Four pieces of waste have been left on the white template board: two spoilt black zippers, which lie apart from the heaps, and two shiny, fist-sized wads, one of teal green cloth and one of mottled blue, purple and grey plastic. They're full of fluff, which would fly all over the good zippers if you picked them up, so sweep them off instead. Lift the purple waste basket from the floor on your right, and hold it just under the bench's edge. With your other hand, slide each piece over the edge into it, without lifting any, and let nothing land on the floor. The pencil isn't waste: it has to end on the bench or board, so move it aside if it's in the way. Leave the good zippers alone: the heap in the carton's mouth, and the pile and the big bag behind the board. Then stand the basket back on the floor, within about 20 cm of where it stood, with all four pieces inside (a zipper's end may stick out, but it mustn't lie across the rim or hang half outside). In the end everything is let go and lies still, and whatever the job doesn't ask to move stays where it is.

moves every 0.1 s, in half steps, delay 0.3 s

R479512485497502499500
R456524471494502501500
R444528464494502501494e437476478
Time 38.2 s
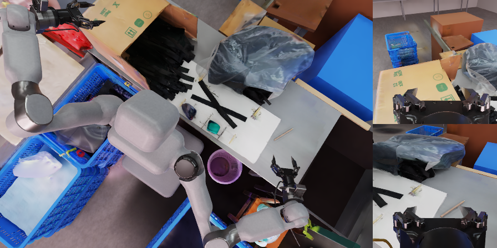C580 R621801261509556582599500489088e529773168 L412725405569555547557500418088e384677282

R444526467493502500494e437466478
R443530462491502501500
R443528465491502501495
R443528465492502503500
R441528466494500501500e435466491
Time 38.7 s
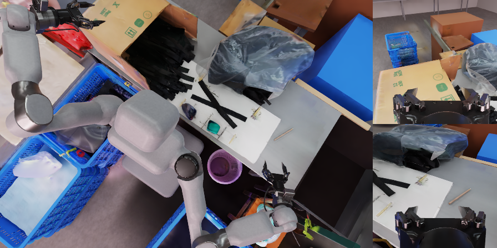C580 R609808252510561579599500487082e516770165 L412725405569555547557500418088e384677282

R464518480e461462491
R463522478494502501500
R451526471494502501500
R442532463492502503500
R464518480e464468499
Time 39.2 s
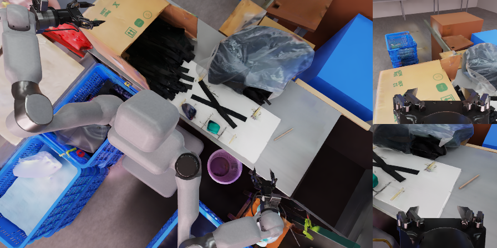C580 R598814245511565575599500485079e502764163 L412725405569555547557500418088e384677282

R463522483496500500493e465464501
R452534476494502501493
R441540471492504503495
R464522485
R466528491496500500500e473478505
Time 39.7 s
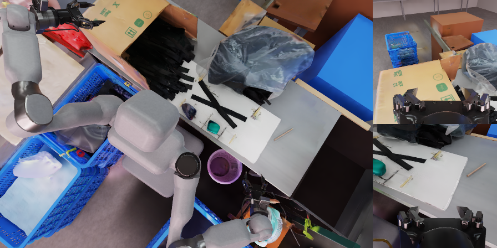C580 R586821237512569571599500483073e491759163 L412725405569555547557500418088e384677282

R458544489494502501500e467476507
R445554485492504505500
R465530493
R469534500496500500495
R465550501493502500495
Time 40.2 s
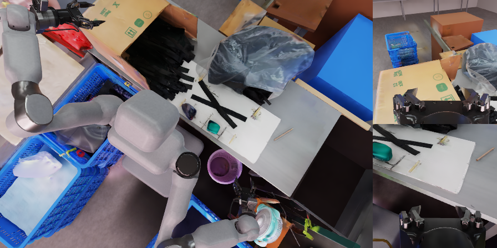C580 R576830232513574566598500481072e480756165 L412725405569555547557500418088e384677282

R454560503495504503500
R473534505e490486504
R474536507497500502500e496482500
R465552505494500501500
R456562509495502503500
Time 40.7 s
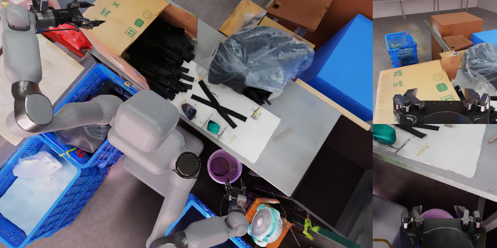C580 R568842232514577562598500479067e474755167 L412725405569555547557500418088e384677282

R474536507
R475534509497502502495e502484499
R470552505494504501495e503480498
R455562507493502504500
R472536508
